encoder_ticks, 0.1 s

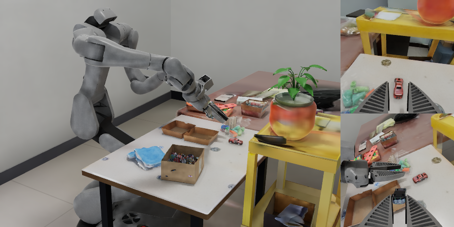R joints 34 -61 -115 -100 86 -33 36, 531 -52 198, 11 74 -66, 85 -42 -33, 25. L joints 72 17 14 -134 -53 64 46, 578 99 114, 83 -14 -55, -12 -99 6, 37. Camera 965 -1730 818, -32 88 -34, 94 34 0
2429,1349,742,910,3032,1671,2461,25,2863,2240,2210,519,1447,2772,2568,37

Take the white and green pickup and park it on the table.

2379,1353,757,915,3117,1722,2423,18,2945,2268,2147,490,1432,2684,2481,38
